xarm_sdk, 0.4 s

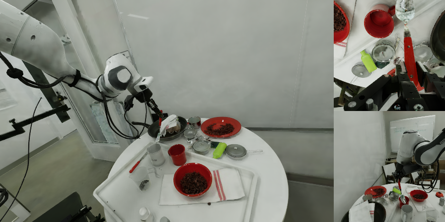R 661 67 283, 33 -18 -93, 46 89 -1, 17. Camera 290 -461 566, 57 72 -39, 70 -68 -24
arm.set_servo_cartesian([661.5, 67.3, 282.9, -179.7, 21.8, 152.6])
arm.set_gripper_position(176)

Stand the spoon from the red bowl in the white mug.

arm.set_servo_cartesian([649.4, 65.8, 283.7, -180.1, 22.1, 152.2])
arm.set_gripper_position(4)
